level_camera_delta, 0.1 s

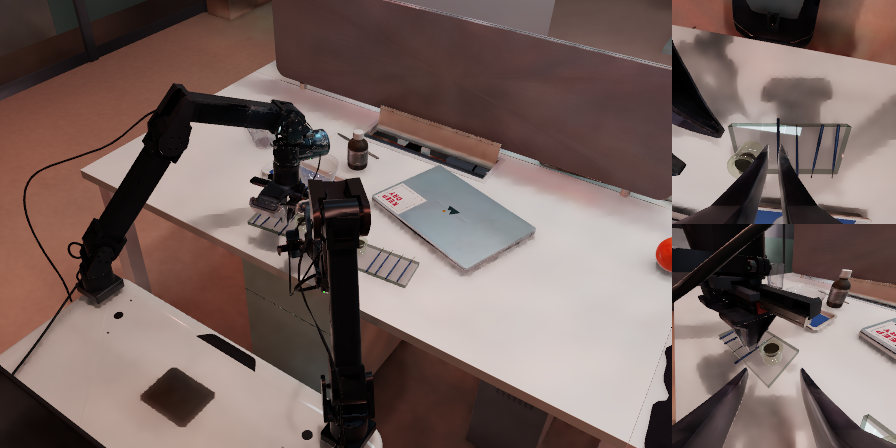R -54 892 1079, -25 28 93, 97 0 26, 58. L -111 900 1128, -6 99 -11, -89 0 45, 13. Camera 940, 0 63 78, 100 0 0

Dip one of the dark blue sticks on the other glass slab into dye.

R500500500500500500501 L491505486486501507501
